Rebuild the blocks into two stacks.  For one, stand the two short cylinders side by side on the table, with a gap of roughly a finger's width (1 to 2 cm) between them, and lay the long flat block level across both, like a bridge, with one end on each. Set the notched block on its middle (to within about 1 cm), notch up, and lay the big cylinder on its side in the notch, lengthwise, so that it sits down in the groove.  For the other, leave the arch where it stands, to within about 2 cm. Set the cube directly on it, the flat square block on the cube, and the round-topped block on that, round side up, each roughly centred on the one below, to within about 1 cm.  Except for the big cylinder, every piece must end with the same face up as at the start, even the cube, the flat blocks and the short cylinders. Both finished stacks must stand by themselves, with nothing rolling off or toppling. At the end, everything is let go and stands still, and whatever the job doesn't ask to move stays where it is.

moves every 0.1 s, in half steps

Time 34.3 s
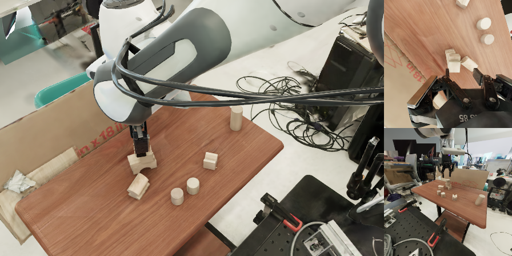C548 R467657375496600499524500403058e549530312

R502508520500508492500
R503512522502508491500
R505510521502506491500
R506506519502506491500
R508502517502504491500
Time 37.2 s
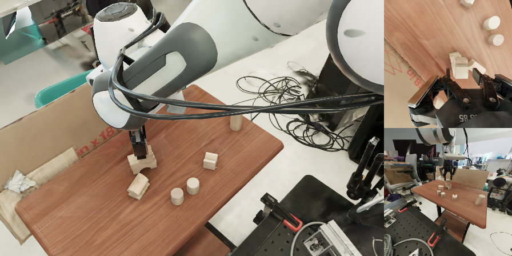C548 R466664379500600500521500402050e545535316

R502502498500500502460
R503500495500500500460
R503500495500500500464
R505500495500500500472
R503500495500500500472
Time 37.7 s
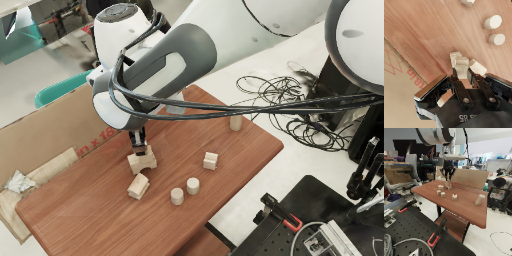C548 R466664379500600500520500402028e545535316

R503500495500500500472
R505500495
R505498495
R503498495
R503498497
R503484497
R503470497
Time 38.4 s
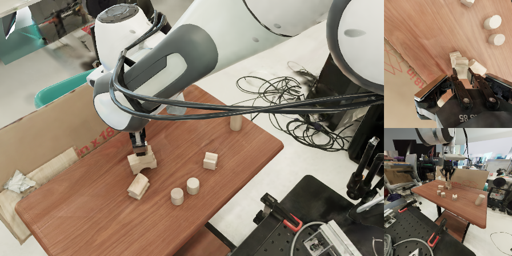C548 R466664379500600500521500402028e546535316

R520452508
R534436517
R560442532
R580456540
R579470536496498499490
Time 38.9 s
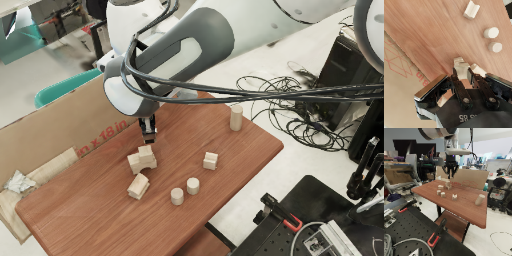C548 R472658383500600503519503402028e549532314

R574502531494496499490
R565528527494496499490
R550536522494496501490
R533556521495496503490
R519568520497496505490
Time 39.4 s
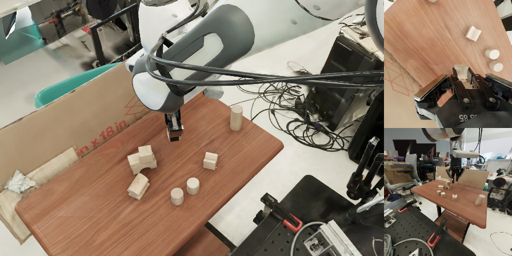C548 R486663388502600501519501402028e553531316

R506560517497496505490
R499560515497496505490
R495554515498496502490
R494548518
R492534518
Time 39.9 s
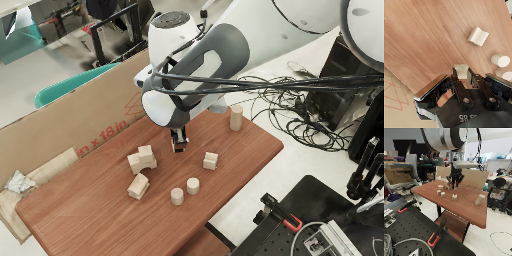C548 R488674388501600500518500402028e551535320

R492528518
R490524519500494502490
R490522521500494502490
R490524521
R490520521
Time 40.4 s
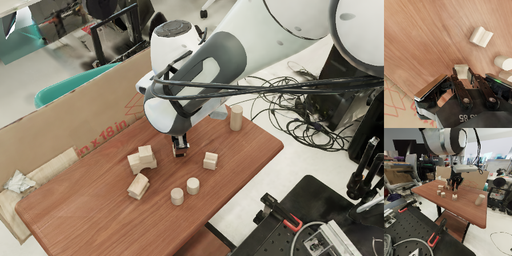C548 R488677388501600499518499402028e550537322

R490520521
R488520521
R488520521
R488514521
R489510523
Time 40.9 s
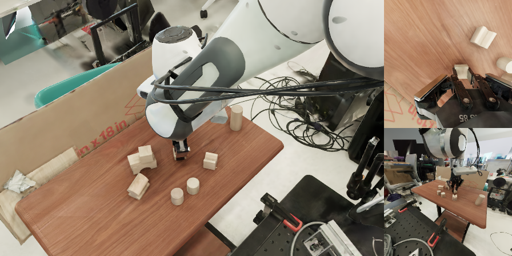C548 R489680388501600499519499402028e549538323

R487506523
R487504523
R487504523
R487504523
R488504521
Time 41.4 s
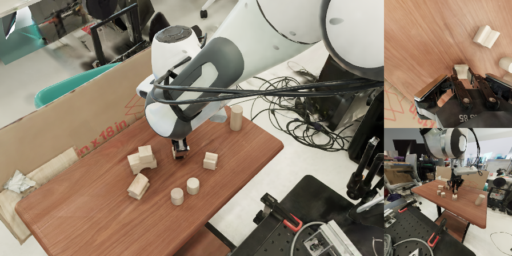C548 R488681389500600500520500402028e549539324

R491504514
R495504507
hold
hold
R503496497
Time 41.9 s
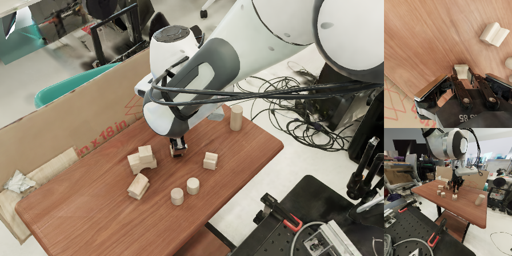C548 R486682391500600500521500402028e548541325

R505496495
R505496495
R505496495
R505496495
R503496495
R503494497
R502494498
R502494498
R502494498
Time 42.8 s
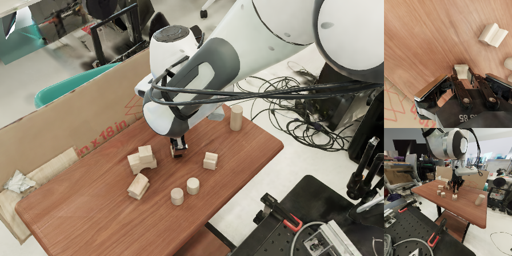C548 R487682391500600500521500402028e548541325

R502496498
R502496498
hold
hold
hold
hold
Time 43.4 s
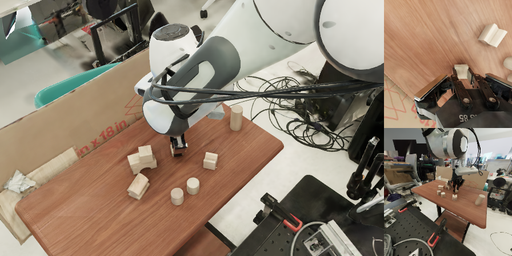C548 R487681391500600500521500402028e548540325

R502502498500500500529
R502502498500500500529
R502500498500500500529
R500500498500500500521
R500500500500500500513
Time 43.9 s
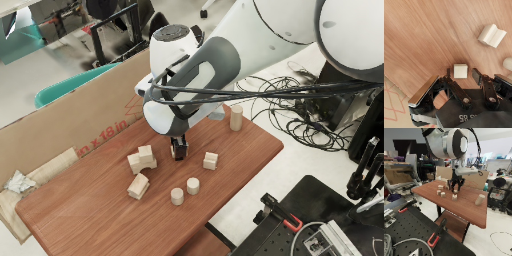C548 R487681391501600500521500402055e548540325

hold
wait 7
R498486500
R498474500
R497454497
R497438495
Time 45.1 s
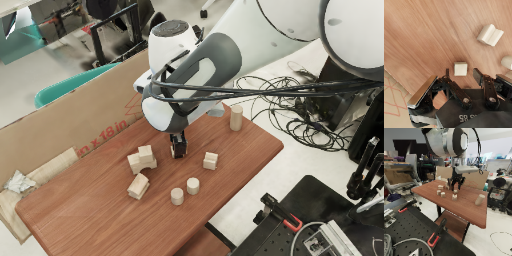C548 R487678391501600500521500402058e549538323

R487420486
R479408480
R464410467
R452418457498502502500
R445442453
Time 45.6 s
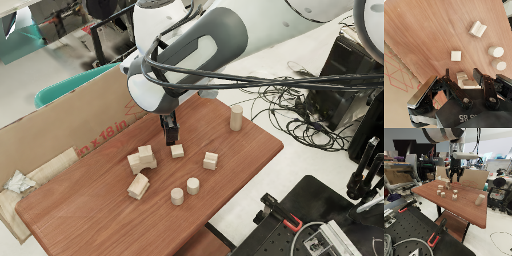C548 R481662388501600501524501403058e551532317

R445464453
R452482459
R460500468496504501500
R466508477496504501500
R469512482496504501500
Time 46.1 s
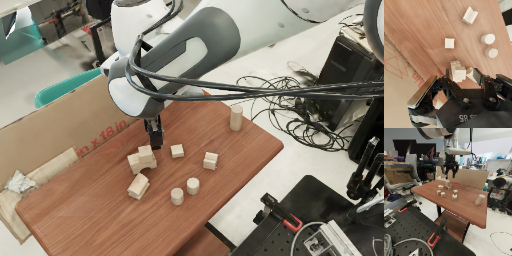C548 R474658381501600501525501403058e550530313

R470514486497506503500
R476514491497506503500
R476518493497506503500
R476524495497506503500
R474528493497504503500
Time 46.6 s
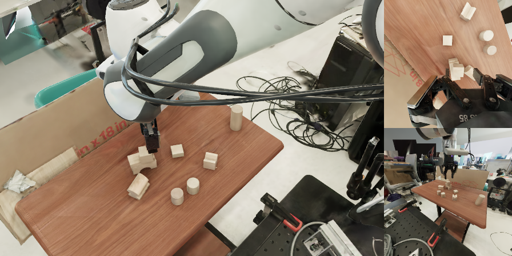C548 R473659379501600501525501403058e550531313

R472530494
R473526498
R474522502498506502500
R475516506499506504500
R475514507499506504500
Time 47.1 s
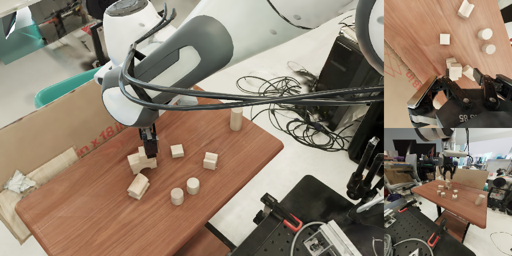C548 R472661377502600500525499403058e549531314

R477514509499504504500
R477514509499504504500
R477512509
R479510509
R485506505
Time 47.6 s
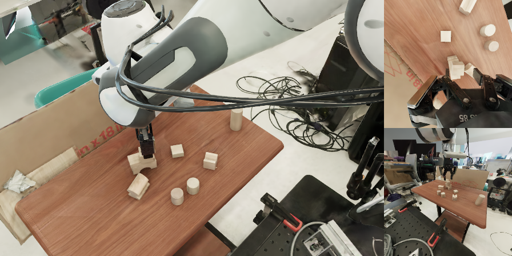C548 R470662378501600499523499403058e548533315

R493504504
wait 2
R504496499
R504496499
R504496499
R504496499
R504496499
R504496499
R504496499
R503496497
R503496497
R503496497
R503498497
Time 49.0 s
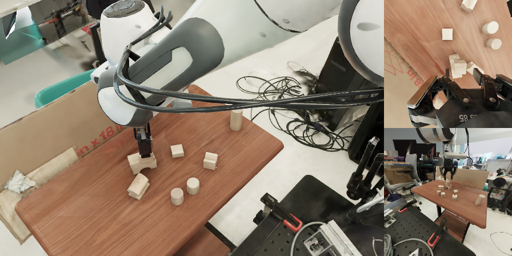C548 R469662379500600500523500403058e547533315

R503500497
R505500497
R505502497
R505512497
R503524497500502500500
R502532498
R498540500
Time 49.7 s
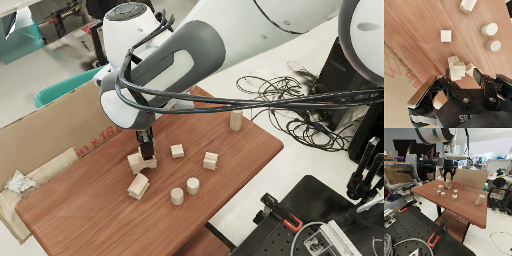C548 R470664378500600499523499403058e547533315

R494544501
R493544504
R491536506
R491528506
R491520506
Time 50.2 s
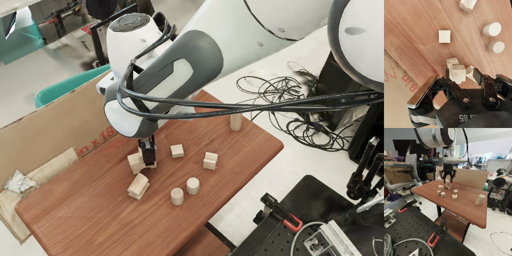C548 R471668378500600499523499403058e546535317

R489514506
R489514506
R492514508
R492512508502500500460
R493510508502500500460
R493506508502500498460
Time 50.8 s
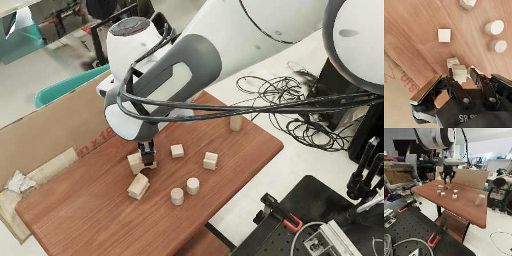C548 R470670378500600499522499402040e545536317

R495502507502500498460
R495498507502500498464
R499498504500500498470
R502498502500500498470
R504498499500500498470
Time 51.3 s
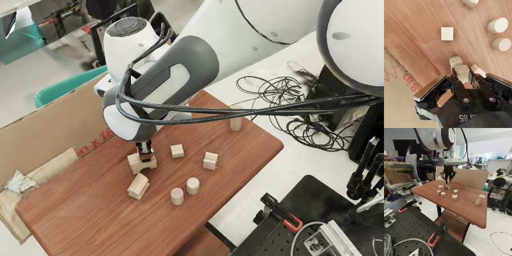C548 R469670379500600501522501402029e545537318

R505498497
R505498497
R505498497
R505498497
R505486497
R503472497
R500448498
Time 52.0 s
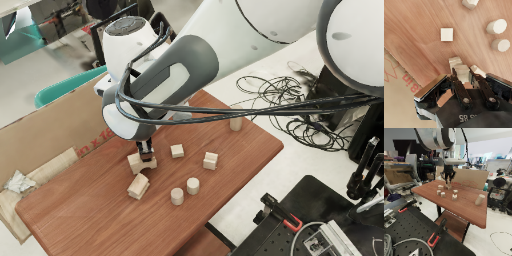C548 R469670379501600500522500402029e545536317

R493426497
R479402496
R466388495
R439386495
R419390493
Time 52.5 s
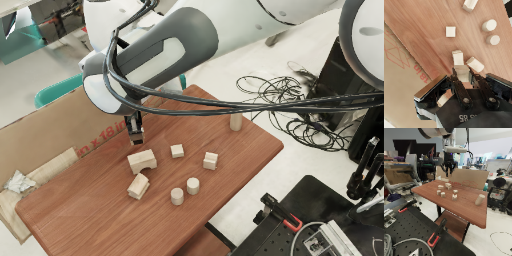C548 R464653381502600502523501403029e546533314

R415450494495500505490
R419508495495500505490
R432548498493500504490
R447584501493502504490
R458598505495502503490
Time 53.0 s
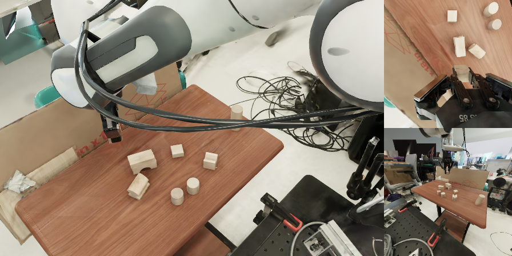C548 R454652379502600501523501403029e541537315

R467582509
R470580513
R474574512501500506490
R476558511504500507490
R478554511504500507490
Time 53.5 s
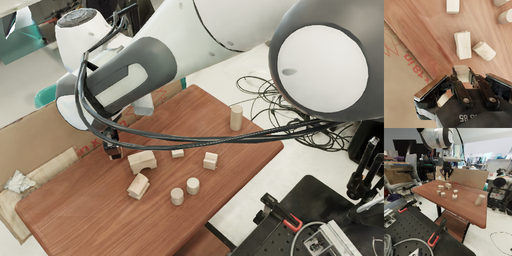C548 R452668379503600498522498403029e536545320

R480548511504500507490
R482542510504500507490
R484530510504500507490
R484526510503500505490
R484524510503500505490
